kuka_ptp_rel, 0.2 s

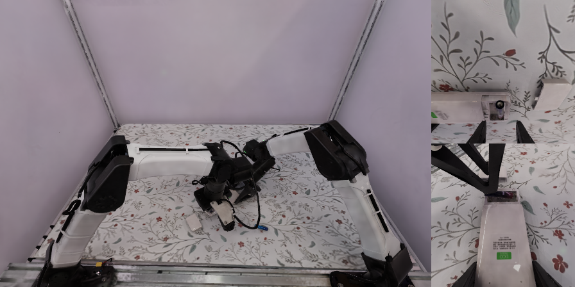R joints 33 137 93 -46 -56 -89, 285 -45 14, -44 70 -56, 85 53 -1, 54. L joints -63 130 108 -71 -10 82, 214 35 51, 14 14 -98, -56 83 4, 31. Camera -175 -5 653, 76 3 -65, 3 -100 -2

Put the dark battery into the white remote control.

R: GRIP(30.4)
L: PTP_REL {A1 0.09, A2 -0.36, A3 -0.38, A4 0.10, A5 0.00, A6 0.10}
L: GRIP(31.2)
